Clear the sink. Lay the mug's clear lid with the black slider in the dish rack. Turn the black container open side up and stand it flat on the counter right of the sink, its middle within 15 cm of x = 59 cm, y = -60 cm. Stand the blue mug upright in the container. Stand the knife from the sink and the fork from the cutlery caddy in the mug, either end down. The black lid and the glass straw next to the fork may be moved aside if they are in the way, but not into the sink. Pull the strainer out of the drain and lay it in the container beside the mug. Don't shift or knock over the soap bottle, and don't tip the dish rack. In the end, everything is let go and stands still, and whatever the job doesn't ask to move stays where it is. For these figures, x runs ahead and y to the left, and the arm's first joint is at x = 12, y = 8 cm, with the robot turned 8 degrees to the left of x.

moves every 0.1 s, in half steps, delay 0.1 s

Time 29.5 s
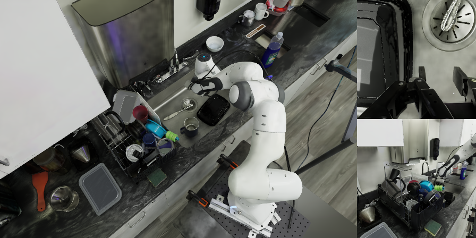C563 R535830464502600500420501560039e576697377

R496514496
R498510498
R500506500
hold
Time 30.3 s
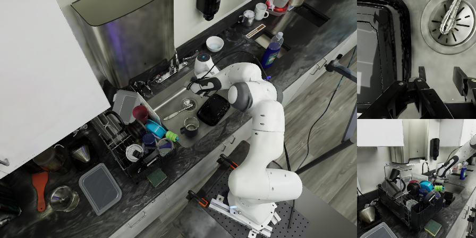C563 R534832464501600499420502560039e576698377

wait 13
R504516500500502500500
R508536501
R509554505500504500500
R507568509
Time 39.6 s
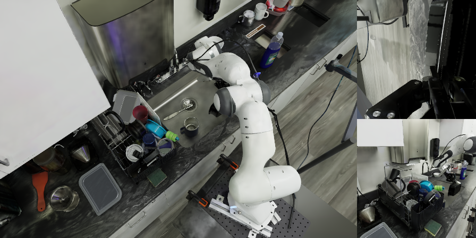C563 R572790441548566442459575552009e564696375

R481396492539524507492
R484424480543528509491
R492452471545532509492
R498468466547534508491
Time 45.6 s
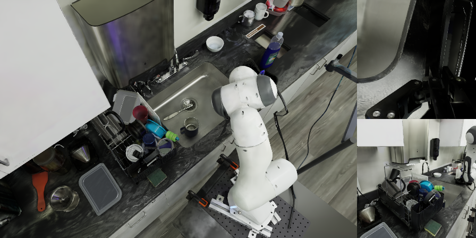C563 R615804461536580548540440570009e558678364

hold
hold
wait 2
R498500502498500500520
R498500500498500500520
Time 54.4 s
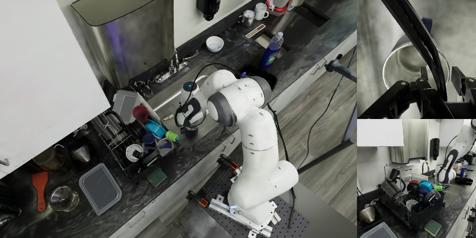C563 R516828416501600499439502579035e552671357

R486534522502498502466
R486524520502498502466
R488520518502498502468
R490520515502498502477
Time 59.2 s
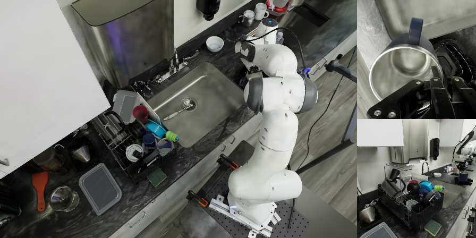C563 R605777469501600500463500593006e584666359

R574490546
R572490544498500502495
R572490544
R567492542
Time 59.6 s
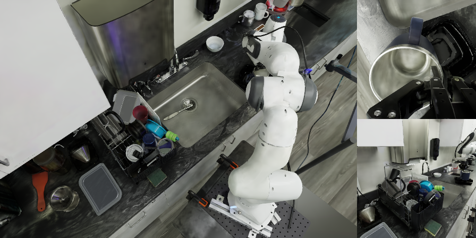C563 R613776473501600500465500594006e587671362

R556492534
R548498529
R541502523498500502495
R537502520
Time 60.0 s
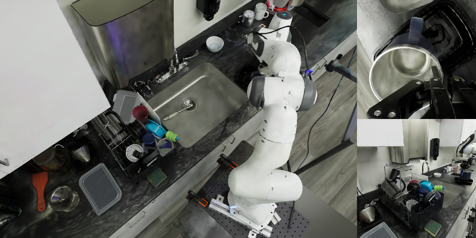C563 R620777477501600500465500594006e589676366

R534502518
R532500516
R532500514
R532500512
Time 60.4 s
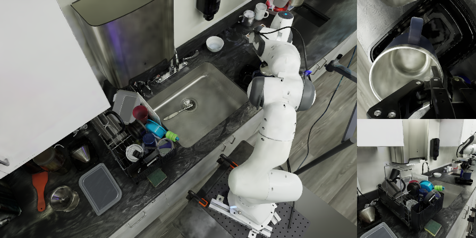C563 R623778480501600500466500594006e591679368

R531498510
R527496507
R523494503
R518492502
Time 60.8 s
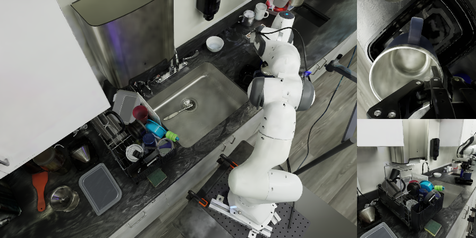C563 R624779481501600500466500594006e592681369

R516490500
R516490500
R516490500
R516492500
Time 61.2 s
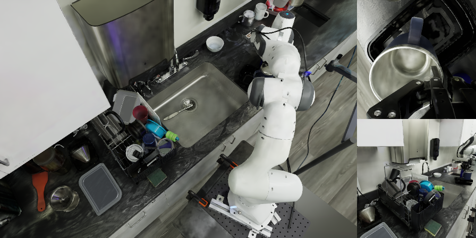C563 R625779481501600500466501594006e592682369

R510496501
R504498502
hold
R494502503
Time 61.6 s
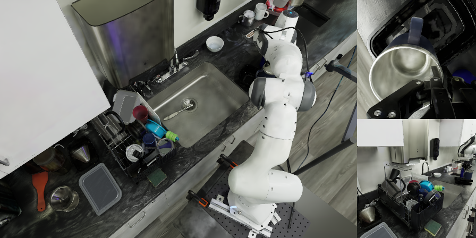C563 R627778481500600500465501594006e593682369

R494502501
hold
hold
hold
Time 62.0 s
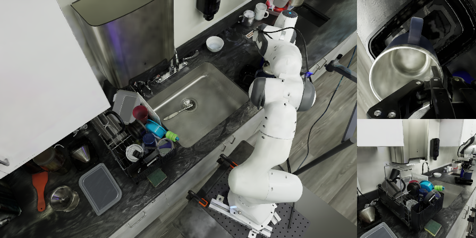C563 R627778481500600499465500594006e593683370

hold
R506514497500506500495
R510530497500510500495
R510548497500512500495
R508558499502512500495
R506552503504510498495
R505546505504508498495
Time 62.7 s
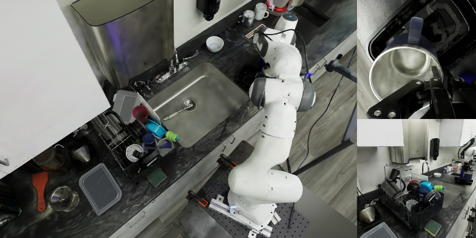C563 R628785480499600498468501595006e594685371

R502538504504506498495
R500532504504506498495
R500526504504506498495
R500524504504506498495
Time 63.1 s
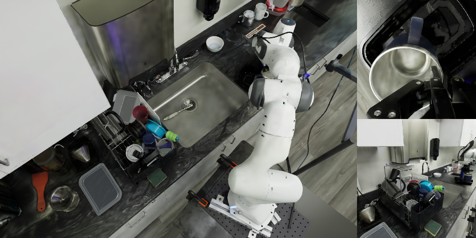C563 R628790480499600498469501595006e594688372

R500522504504506498495
R500522504504504498495
R500522504
R500518504
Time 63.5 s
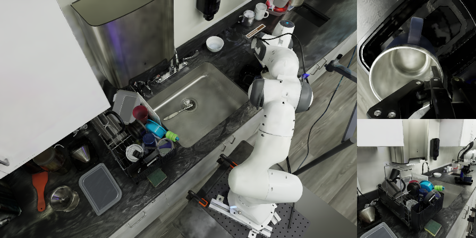C563 R628793480499600498469501595006e594689372

R500512504
R500508504
R500506504
R500508502
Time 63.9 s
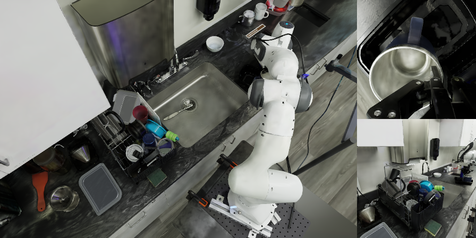C563 R628794481499600499470501595006e594689373

R500508500
R498508498
R498508496
R498508496
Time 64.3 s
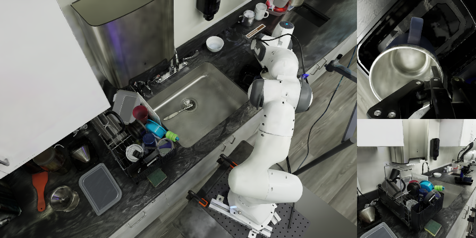C563 R628794481500600500471500596006e594689373

R498506496500500500530
R498504496500500500530
R498504496500500500529
R497498494498500500520
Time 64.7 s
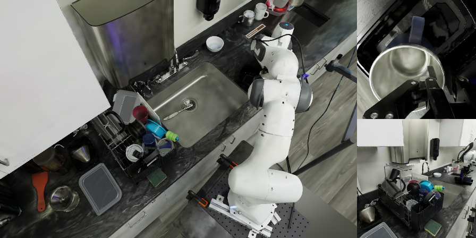C563 R629795481500600501471499596023e594689372

R498464496498500500512
R498432496
R485392494496498500500
R472362487494496503500
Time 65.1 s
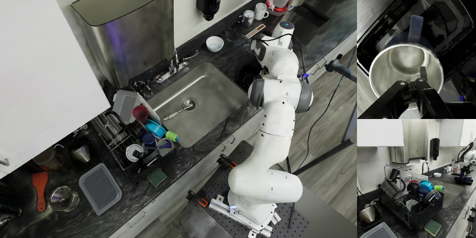C563 R629792482500600502471498596036e594688372

R445388476491492505500
R424428469487490506500
R409470460485488506500
R431494464487492506500
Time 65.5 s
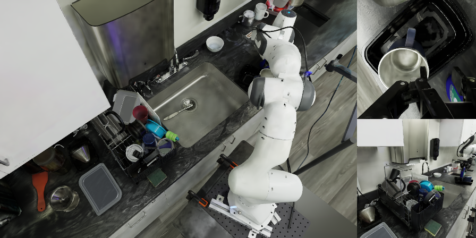C563 R619776482497600500467499594036e591681369

R431510462487492508500
R431514458487494510500
R420514455487494510500
R437506461489494507500
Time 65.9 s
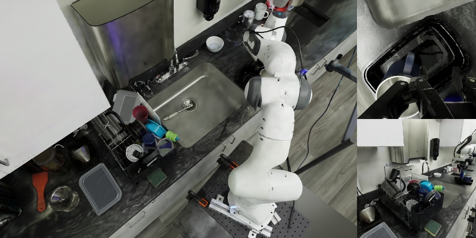C563 R608781479494600496464501593036e588680368

R433506462491496509500
R429510460491496509500
R423516459491496511500
R440510467493498507500
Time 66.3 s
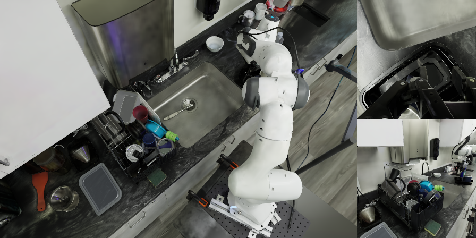C563 R599784475490599493461503592036e586679368

R438514467495498507505
R434516468495498509505
R423522465495498511500
R442514471495498507500
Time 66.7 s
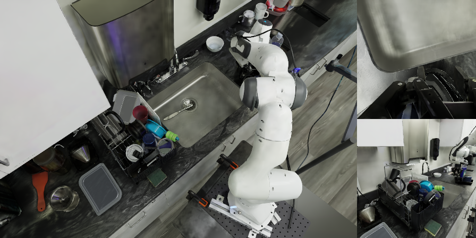C563 R589789472486599490460504592041e583678368

R440516469495500507500
R436518469495500509500
R428524466495500511500
R444516472497500506500
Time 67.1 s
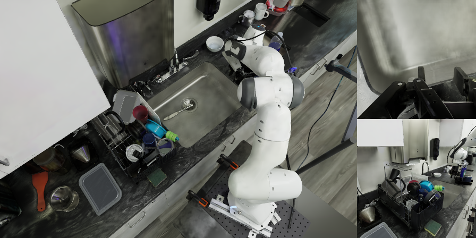C563 R579794468482598488459503591041e581678368

R442518473497498506500
R438522471495498509500
R428528468495500511500
R445520476497500506500
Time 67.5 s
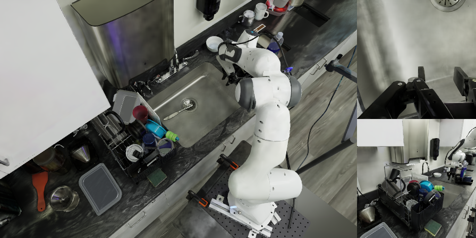C563 R567800464477596486458503591041e579678368

R443524477497498506500
R437530477495498509500
R426536474495498511500
R444530483497498506500
